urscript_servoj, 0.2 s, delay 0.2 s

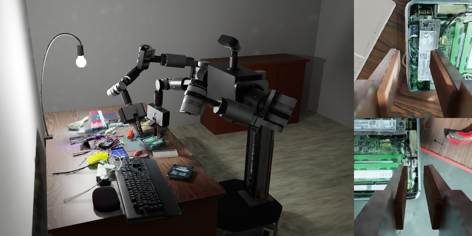R joints 8 84 -23 -58 144 64 -77, 524 -82 78, -21 53 -82, 93 36 0, 13. L joints -23 102 15 -77 -116 71 -105, 452 -3 86, 4 -10 -99, 37 -92 10, 23. Camera 947 1676 824, -32 -88 -34, -94 34 0
servoj([0.1357, 1.4643, -0.4048, -1.0041, 2.5216, 1.1093, -1.3370]) # right
rq_move(212) # right
servoj([-0.4098, 1.7804, 0.2670, -1.3488, -2.0242, 1.2426, -1.8305]) # left
rq_move(175) # left

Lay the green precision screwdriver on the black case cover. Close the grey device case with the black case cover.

rq_move(216) # right
servoj([-0.3647, 1.4925, 0.2400, -1.5770, -1.9418, 1.3115, -1.6882]) # left
